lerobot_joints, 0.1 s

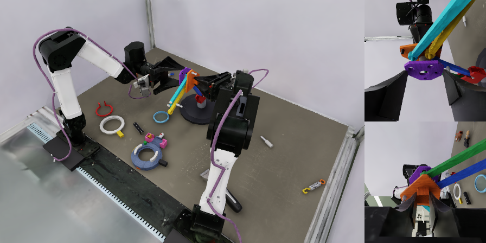R joints 18 109 60 50 -58 89, 379 -12 228, 25 97 0, 1 0 -100, 21. L joints -14 96 44 51 71 92, 360 59 227, 8 -100 -1, 0 1 -100, 68. Camera -230 -399 776, 54 42 -73, 60 -80 -1
{"right_j1.pos": 18.0, "right_j2.pos": 109.5, "right_j3.pos": 60.2, "right_j4.pos": 49.9, "right_j5.pos": -57.6, "right_j6.pos": 88.8, "right_grip.pos": 24, "left_j1.pos": -14.2, "left_j2.pos": 96.3, "left_j3.pos": 44.1, "left_j4.pos": 50.6, "left_j5.pos": 71.2, "left_j6.pos": 91.8, "left_grip.pos": 79}

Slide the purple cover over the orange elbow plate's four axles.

{"right_j1.pos": 18.0, "right_j2.pos": 109.5, "right_j3.pos": 60.2, "right_j4.pos": 49.9, "right_j5.pos": -57.6, "right_j6.pos": 88.8, "right_grip.pos": 1, "left_j1.pos": -14.2, "left_j2.pos": 96.3, "left_j3.pos": 44.1, "left_j4.pos": 50.6, "left_j5.pos": 71.1, "left_j6.pos": 91.8, "left_grip.pos": 31}
